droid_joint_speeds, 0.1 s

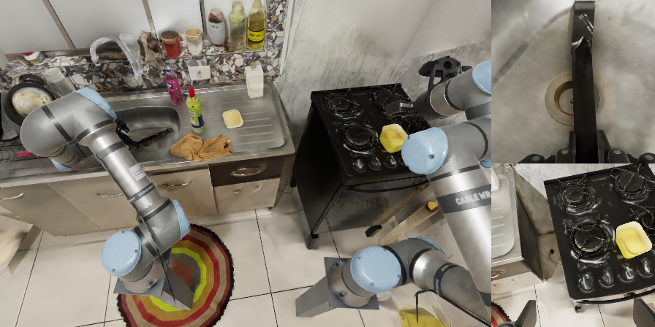R joints -73 -52 -111 -77 81 16, 372 -427 606, 51 0 -86, -2 -100 -1, 88. L joints -45 -143 -94 -35 58 94, 649 623 29, 35 -40 -85, -75 -67 0, 23. Camera -193 4 1159, 56 2 -83, 6 -100 1

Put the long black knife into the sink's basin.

[0.00, 0.00, 0.00, 0.00, 0.00, 0.00, 0.00, 0.00, 0.00, 0.00, 0.00, 0.00, 0.00, 1.00]
